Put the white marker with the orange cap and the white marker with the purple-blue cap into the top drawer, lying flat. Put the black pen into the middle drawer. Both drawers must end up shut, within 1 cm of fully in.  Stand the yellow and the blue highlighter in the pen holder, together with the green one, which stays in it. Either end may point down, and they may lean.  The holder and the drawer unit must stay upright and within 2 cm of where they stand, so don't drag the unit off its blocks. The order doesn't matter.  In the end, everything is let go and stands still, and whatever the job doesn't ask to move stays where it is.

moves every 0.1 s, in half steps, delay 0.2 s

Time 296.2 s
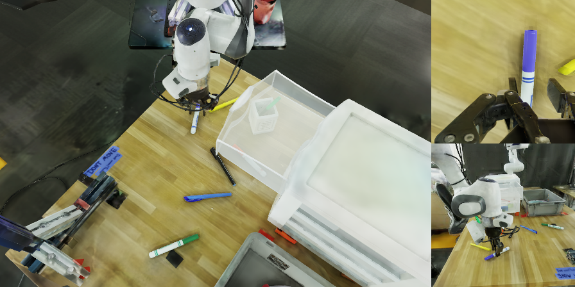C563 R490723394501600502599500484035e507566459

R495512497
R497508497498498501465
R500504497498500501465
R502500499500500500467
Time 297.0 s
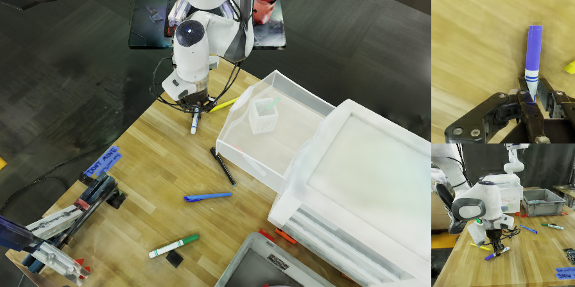C563 R489725393500600500599500485014e507566459

R500430503
R501406504
R507390512
R510412522
R511442530506504498490
R509470534507504499490
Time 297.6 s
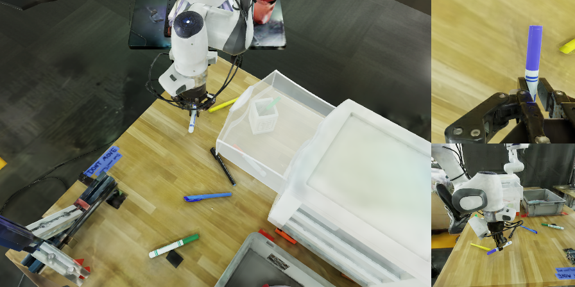C563 R488714389499600497599500486013e507562464

R506488533507504499490
R505494529507502499490
R504492527506502501490
R503490520
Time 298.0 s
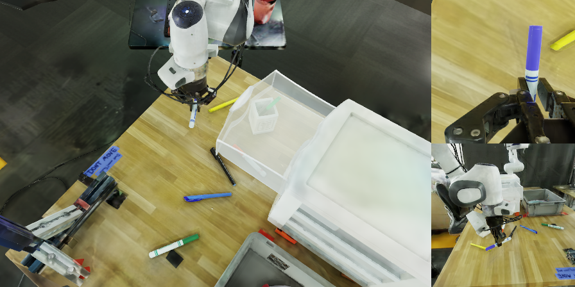C563 R489711392500600499599500486013e507559468

R504488512
R505490506
R501494502
hold
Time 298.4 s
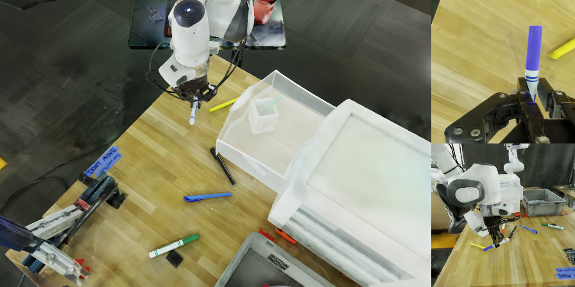C563 R489710394500600500599500485013e506558469

hold
R499504498
R499504498
R499504498
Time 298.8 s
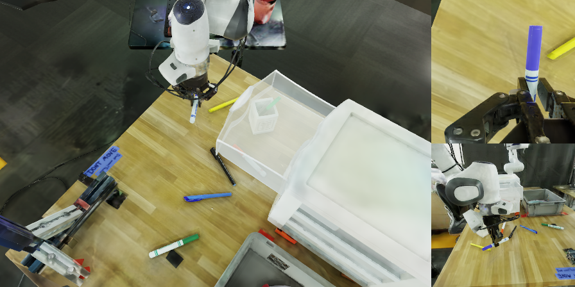C563 R489709394500600500599500485013e506557471

R497504497
R497504497
R497504497
R497504497
R499464496
R501426492
R506382482
R516348475496502495490
R525334464495502494490
R528334462495502494490
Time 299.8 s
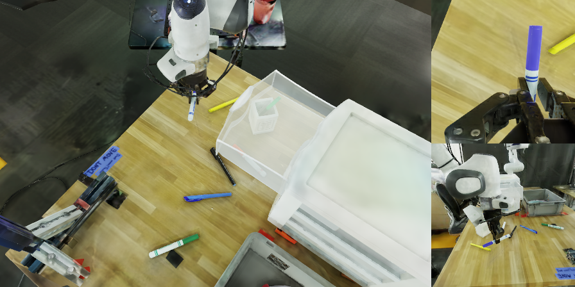C563 R489696391498600500599502486013e503553478

R535342454496502495490
R540352447
R548362436
R554372426
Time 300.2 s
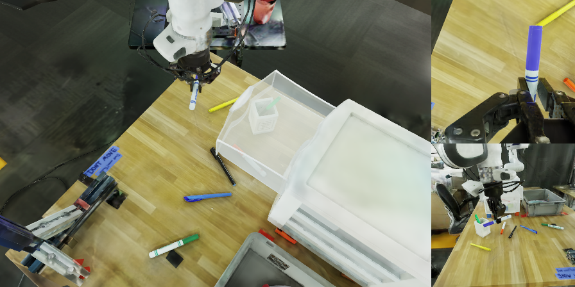C563 R492675385500600498599499486013e499548488

R563382416
R570392408498500501490
R581406399
R587420391
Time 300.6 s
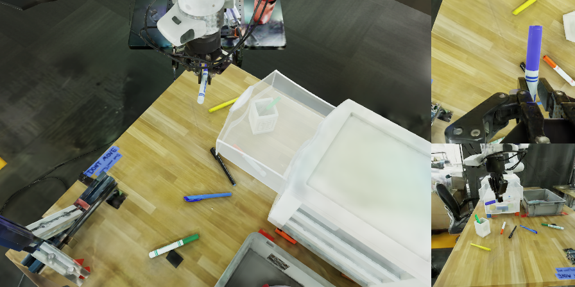C563 R501654374501600496599498486013e500547489

R588444396
R586462400
R584476407
R563488429
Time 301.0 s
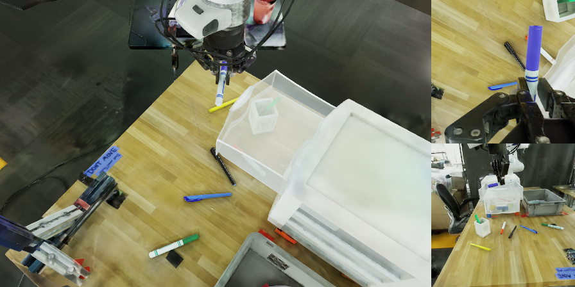C563 R510644363500600495599499486013e503550484

R566494429
R572496430504500499490
R582496424
R570498436
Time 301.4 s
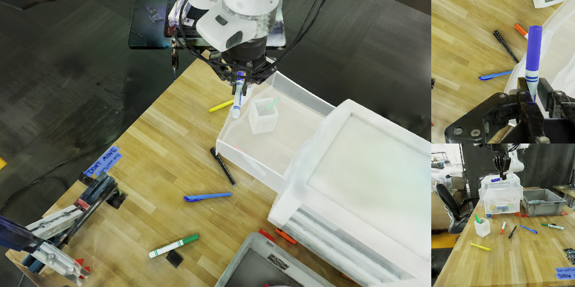C563 R518641354499600496599500486013e509554476

R573514434505500496490
R574528433507500497490
R579534429507500497490
R565558440505500496490
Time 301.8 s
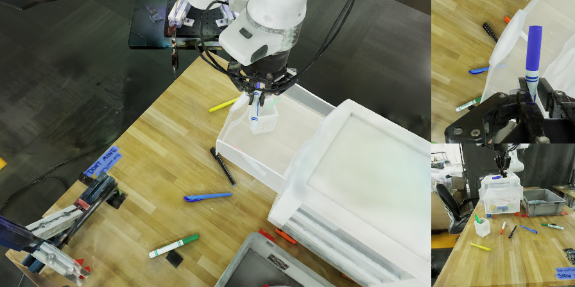C563 R527641347498600498599501486013e513560469

R549578453
R532590469
R523588474
R520564477499500493490
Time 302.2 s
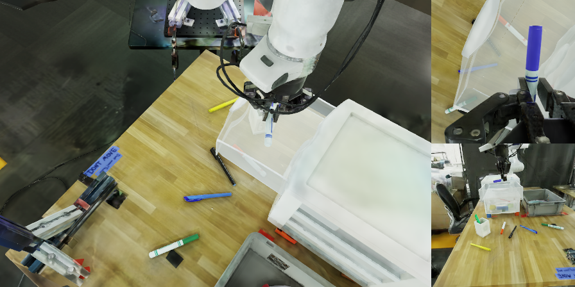C563 R532652342497600501599503487013e517567461

R521556481497500493490
R522548485497500493490
R523544487497500493490
R522542490498500491490
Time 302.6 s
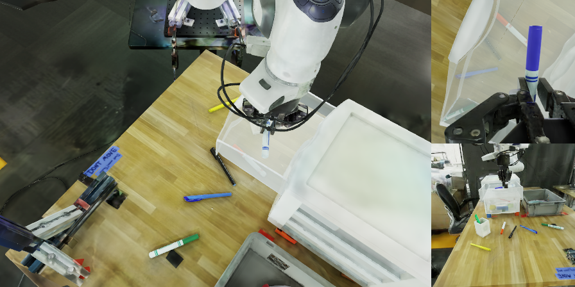C563 R532660341496600502599504486013e518570458

R522536490498500491490
R520534489495500491490
R520532489495500491490
R521532491495500491490
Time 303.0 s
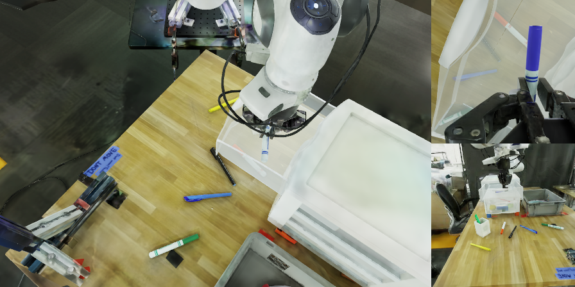C563 R532664340496600502599504486013e519571457

R521532491497498493490
R521530491497498493490
R521524491497498493490
R519518492497500493490
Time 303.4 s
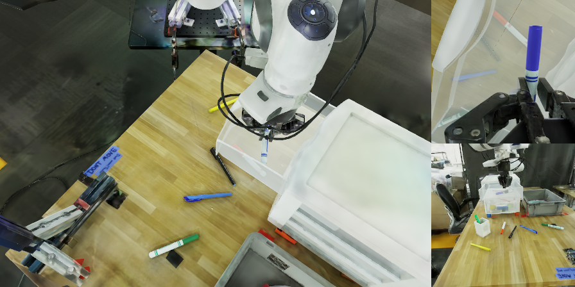C563 R532666340496600502599504486013e519572457

R518514491497500493490
R518512491497500493490
R515510493498498494514
R510508497499498496513
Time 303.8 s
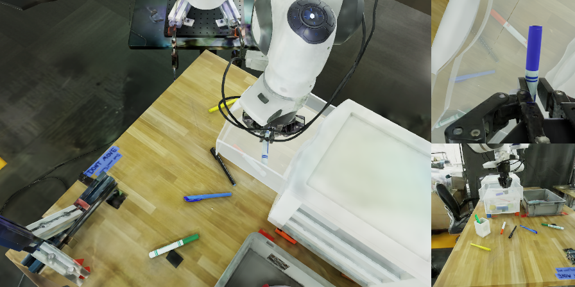C563 R534668340498600501599502486013e519572456

R506504498500498497513
R502502499500498497506
hold
hold
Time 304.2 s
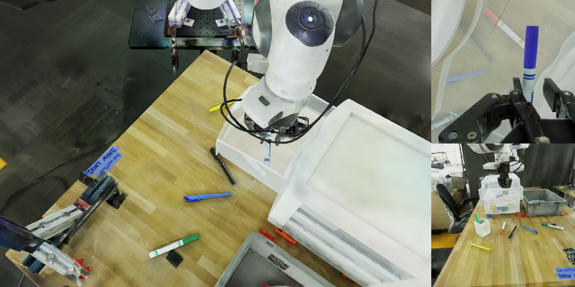C563 R535668339500600500599500486026e519572456

hold
hold
hold
hold
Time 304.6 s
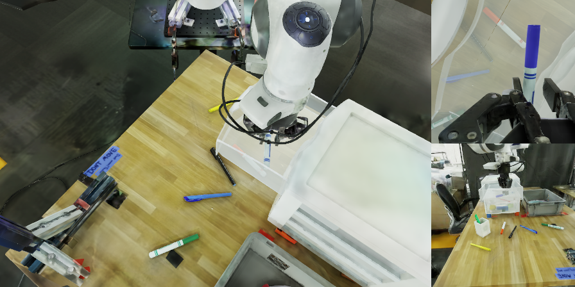C563 R535668339500600500599500487026e518572456

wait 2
R500466500
R500434500
R498400501
R496378508
R479372525500494497500
R460376537496486495500
R438410557494480492500
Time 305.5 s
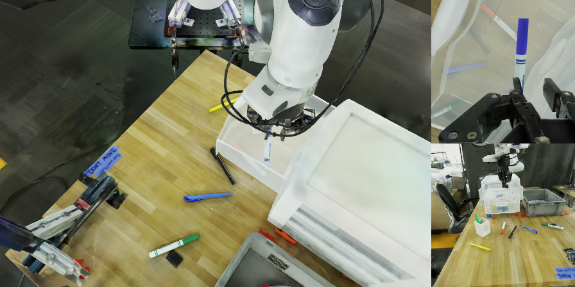C563 R536655337503600498599497488026e517569459

R423444577494476489500
R419470591492476486500
R443488576494482489500
R451502580492482486509
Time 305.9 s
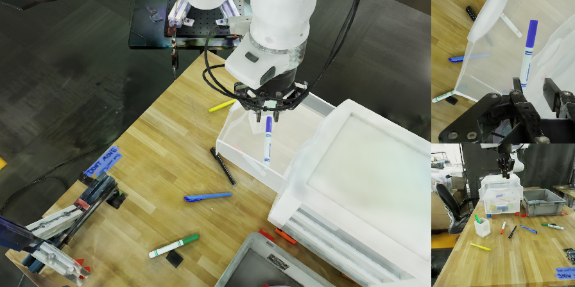C563 R525642343508599493600491500026e510560467

R454510580489480486509
R445518585485478484507
R455512572488484489500
R456522573487482487500
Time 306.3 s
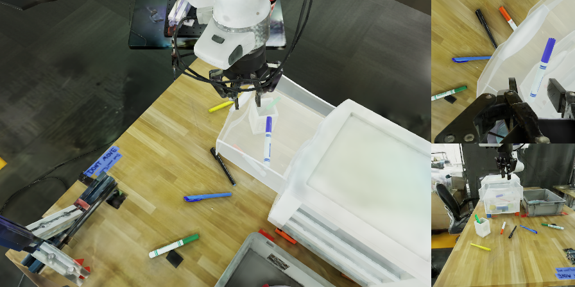C563 R518644350515598489599486509036e505554475

R461532573484480487500
R458544575483478485500
R466536563487484490500
R472544558487484490500
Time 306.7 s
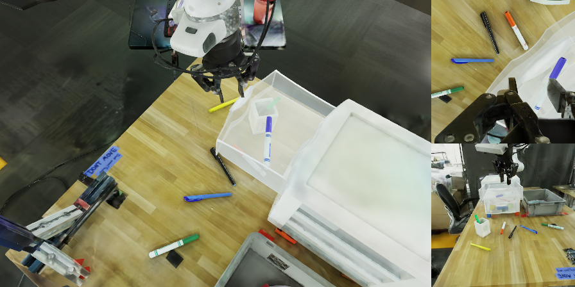C563 R510650358523596484596480521036e500550483

R480554552484484490500
R480568552480482488500
R483554542485486491500
R487558538487486493500
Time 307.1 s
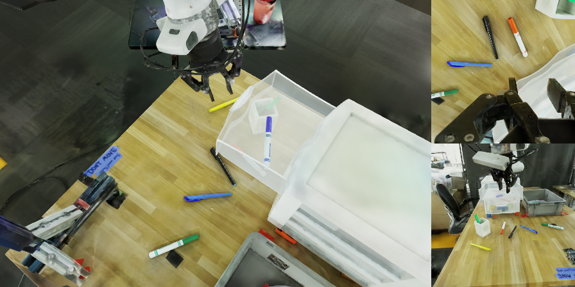C563 R506659364530593479593477530036e498548486

R494562531485486494500
R498574527482484494500
R496562521486488496500
R498572514488488497500
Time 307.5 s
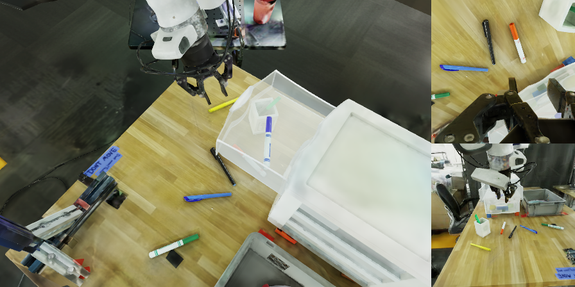C563 R505667368535590475589475537036e498549486

R502576506488488497500
R507588505485488497500
R503572503489490499500
R506576501489490499500
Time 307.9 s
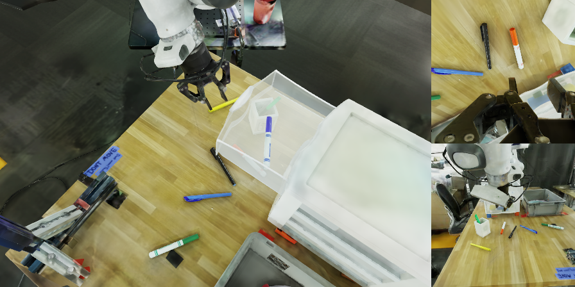C563 R506679370540587470586476545036e499551481

R511578494486488498500
R514584489483486498500
R510566487487490500500
R512570480487490500500
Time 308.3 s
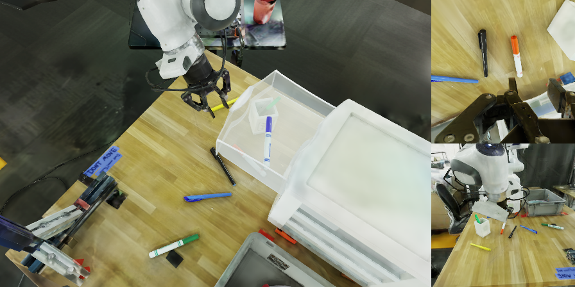C563 R508691372544584467583477551036e500555473

R516568472484488500500
R517568471483488498500
R516566472486490498500
R511548476489492499500
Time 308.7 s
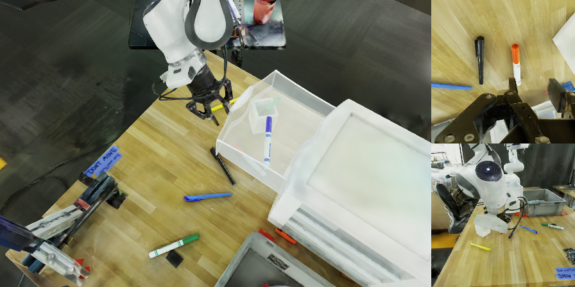C563 R511700371546581464580480556036e500559467

R513536474489492499500
R514526473488492497500
R514520473489492496500
R514518476489492496500
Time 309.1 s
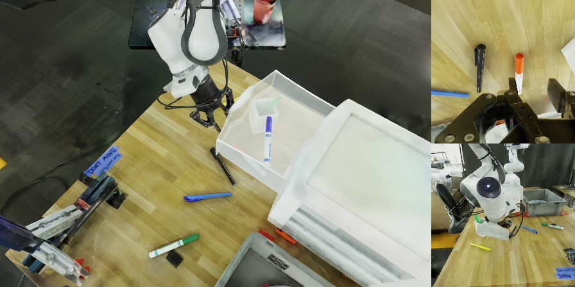C563 R512707370546580462578483560036e501563461

R512516477491492495500
R512516480491494495500
R512516480491494495500
R513516482491494495500
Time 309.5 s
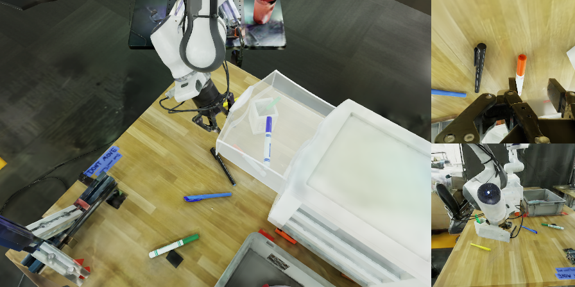C563 R514710368548579461576485563036e501566459

R512510483493494495500
R507506484496496495500
R506500485496498495500
R506496485496498495500
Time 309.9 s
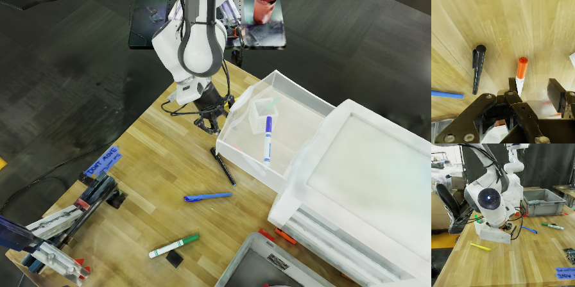C563 R515712368548578460575486564036e501567457

R506496488496498495500
R506496488496498495500
R502498490
R502500493
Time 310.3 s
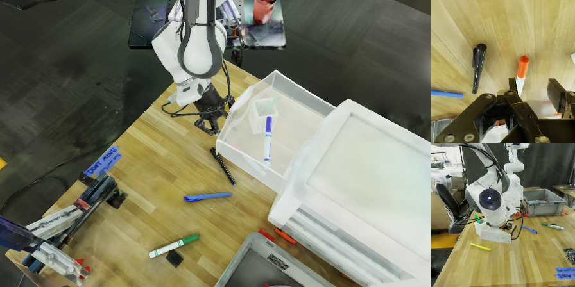C563 R515712367549577459575486565036e500568456

hold
hold
hold
hold
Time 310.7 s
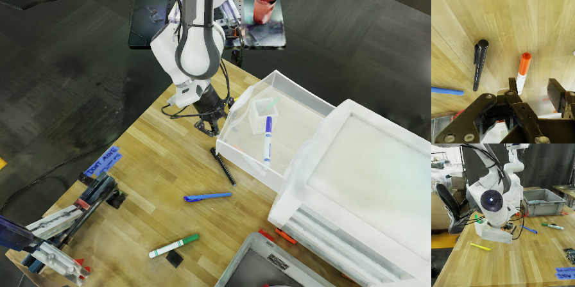C563 R515712366550576459575486565036e500568456

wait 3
R511522494
R521546488
R529560482
R529568479
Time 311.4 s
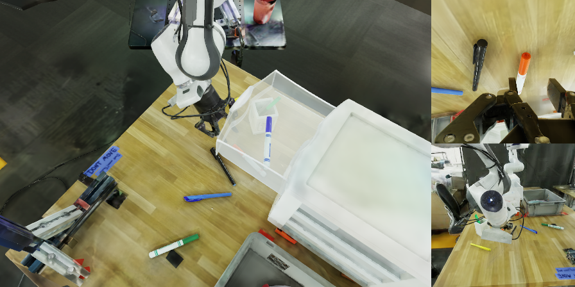C563 R517714365551575458575486565036e501571454

R524558478
R519546479
R512528483
R506516488
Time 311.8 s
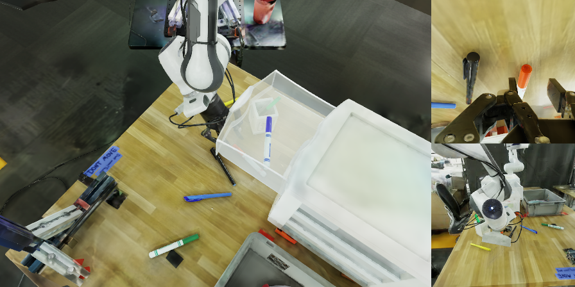C563 R521722363552575459574485565036e502575450

R501506494
R497504497
hold
hold
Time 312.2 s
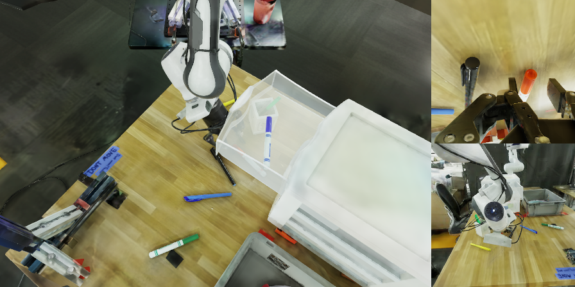C563 R521723362552575459574485565036e502577449

R498504501
R498504501
R498504501501500504464
R497502500501500502464
R497502500501500502467
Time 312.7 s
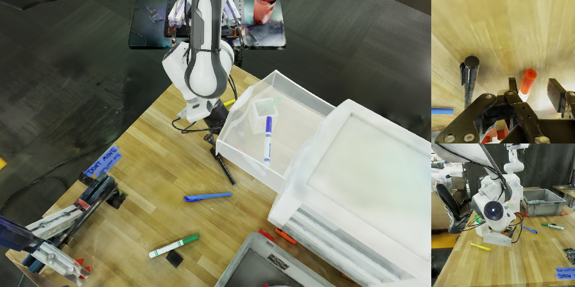C563 R522723362551576459574486566033e502577449

R496502498500500500477
R497500500500500500486
R498500501500500500487
R489470512502500499487
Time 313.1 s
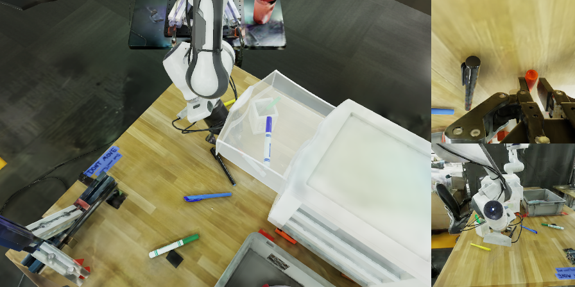C563 R521723361550576459574486566013e503577449

R476442522
R470418529
R469400538
R482414538
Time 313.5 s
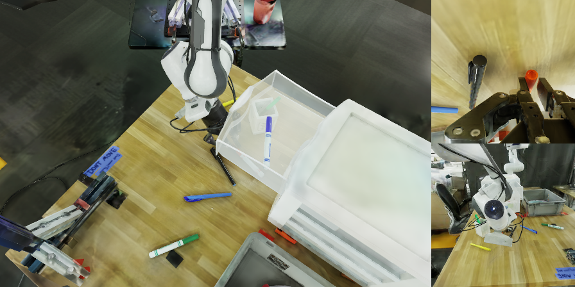C563 R518721361549577459575487565013e502575450

R493436536
R502462534
R504478530
R506486526
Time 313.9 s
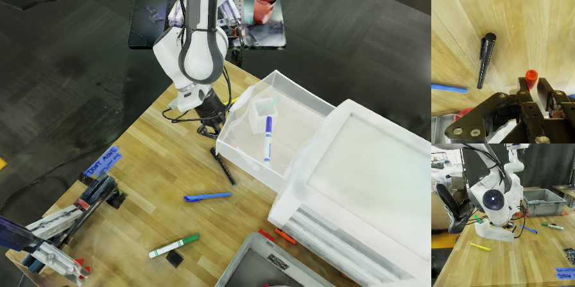C563 R515712363549576458575488565013e501570455

R505486522
R505482516
R506482511
R507486505
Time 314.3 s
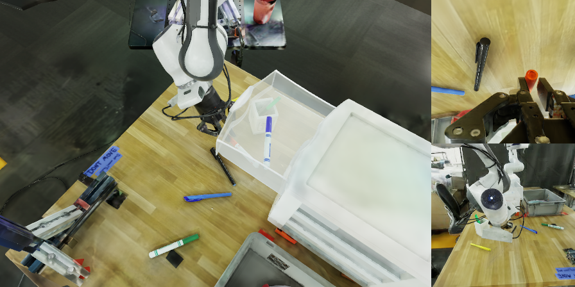C563 R515712366549577459575487565013e501568456

R504492502
hold
hold
R500506497
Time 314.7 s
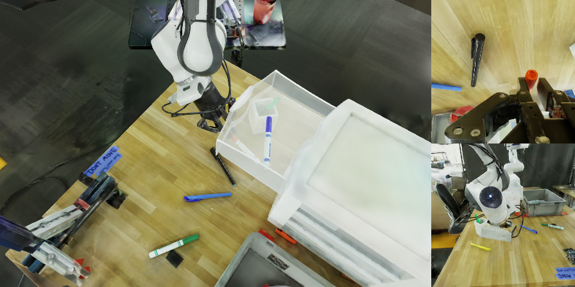C563 R516709366551576459574486565013e500567458

R500506497
R500504497
R500504497
R500504497
R499504496
R499504496
R499504496
R482474512501506502490
R464444529503510500490
R444410548504516502490
R430378566507520502490
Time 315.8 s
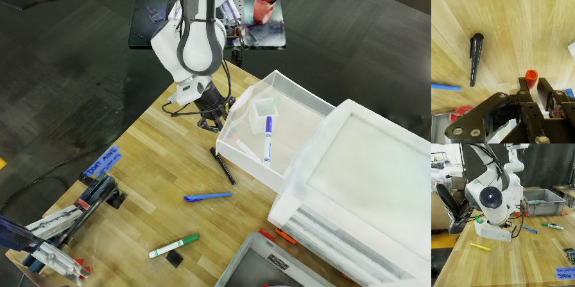C563 R514708367550576459575484564013e499563461

R428356576507526502490
R450386566504520502490
R457384568503522503490
R461382570507524505490
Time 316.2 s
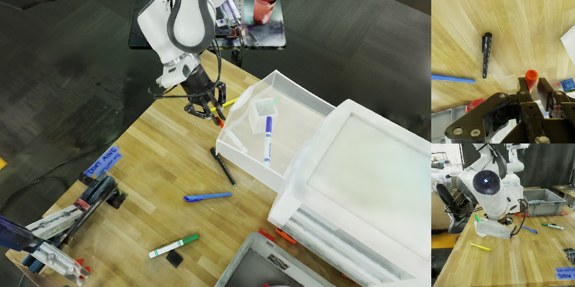C563 R505694373547577457581482556013e497556472

R458368569509528505490
R466348563508532507490
R474336557506536508490
R494330546503538507490
